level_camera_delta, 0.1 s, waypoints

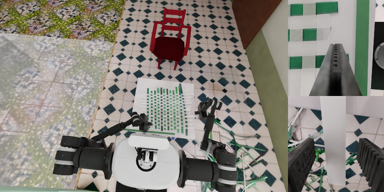R 557 1450 629, 1 100 0, 2 0 100, 44. L 79 1434 509, 44 90 -2, -5 0 -100, 0. Camera 1465, 2 87 50, 100 -3 0

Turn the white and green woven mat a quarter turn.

R500504500500500500501 L500500500501500500501
